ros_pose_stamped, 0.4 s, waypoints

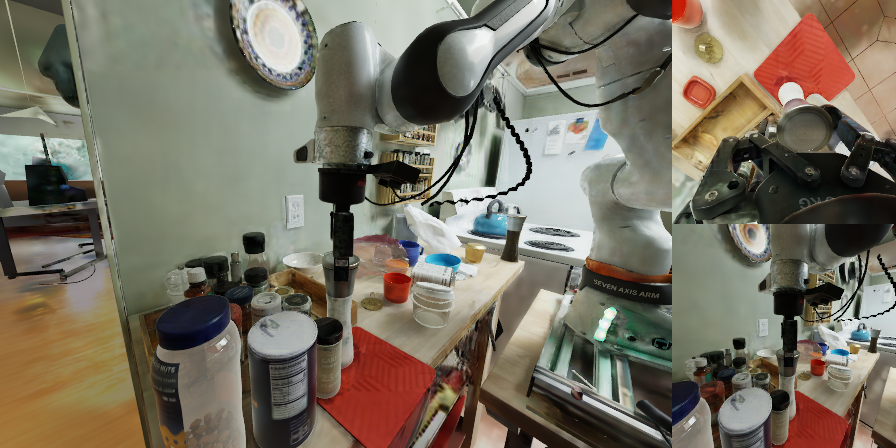R 326 509 177, 0 1 -100, -76 65 0, 87. Camera 51 766 333, 73 -65 -21, -66 -75 2
pose: {position: {x: 0.3261, y: 0.5093, z: 0.1768}, orientation: {x: -0.419, y: 0.908, z: 0.002, w: 0.002}}
gripper: {position: 0.0870}

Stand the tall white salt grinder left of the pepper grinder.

pose: {position: {x: 0.3266, y: 0.5090, z: 0.1768}, orientation: {x: -0.419, y: 0.908, z: 0.002, w: 0.002}}
gripper: {position: 0.0434}
